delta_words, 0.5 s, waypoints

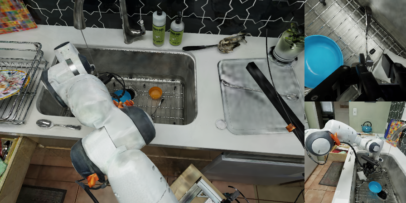R -260 877 457, 28 91 -29, -74 1 -67, 33. Camera 1012, 0 88 48, 100 0 0

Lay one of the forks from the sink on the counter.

R right 21 down 97 near 23 tipnear 1 cw 4 tipright 1 close 1
